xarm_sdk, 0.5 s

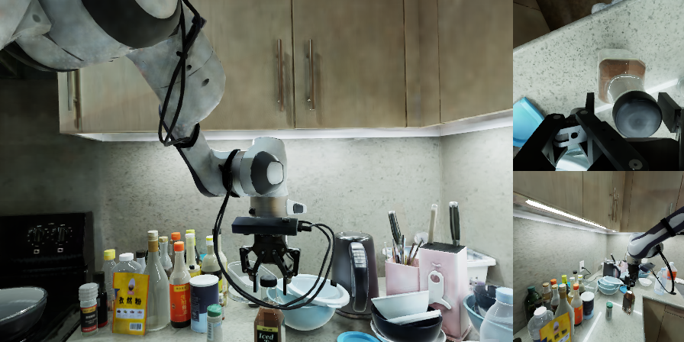R 663 -67 190, -2 0 -100, -14 99 0, 64. Camera 1 -313 469, 92 38 -1, 38 -92 -2
arm.set_servo_cartesian([663.2, -66.8, 189.7, 179.8, -1.2, -171.8])
arm.set_gripper_position(622)

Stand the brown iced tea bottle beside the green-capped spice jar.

arm.set_servo_cartesian([662.1, -63.7, 187.9, 180.1, -0.1, -171.8])
arm.set_gripper_position(0)
